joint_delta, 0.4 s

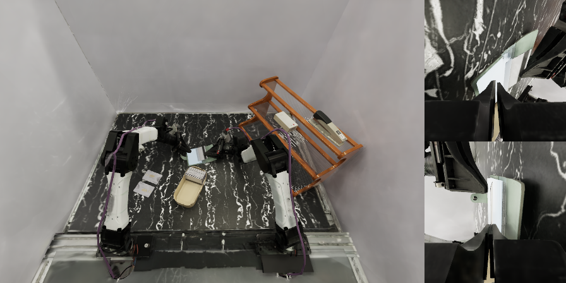R joints 18 138 71 43 -53 62, 426 -5 28, 28 93 -25, 6 -28 -96, 0. L joints -9 136 95 -25 47 -32, 452 92 24, 17 -76 -62, 14 -61 78, 0. Camera -110 -20 812, 62 -2 -79, -1 -100 1

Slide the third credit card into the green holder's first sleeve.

R502503505498496502499
